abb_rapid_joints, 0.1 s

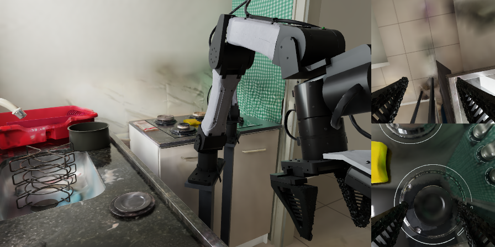R joints -76 94 42 -8 -11 -17, 113 -544 23, 29 -44 -85, -84 -54 0, 90. L joints 126 115 101 -57 0 -1, -274 573 137, -19 27 -95, 80 60 0, 93. Camera -186 922 348, 33 -91 -23, -94 -34 0
T_ROB_R: MoveAbsJ [-76.4,94.3,42.5,-7.5,-10.6,-16.6], vmax, fine, tool0;
T_ROB_R: g_MoveTo 90.3;
T_ROB_L: MoveAbsJ [125.9,114.9,101.4,-57.3,-0.1,-0.9], vmax, fine, tool0;
T_ROB_L: g_MoveTo 93.4;

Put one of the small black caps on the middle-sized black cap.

T_ROB_R: g_MoveTo 55.8;
T_ROB_L: g_MoveTo 94.0;
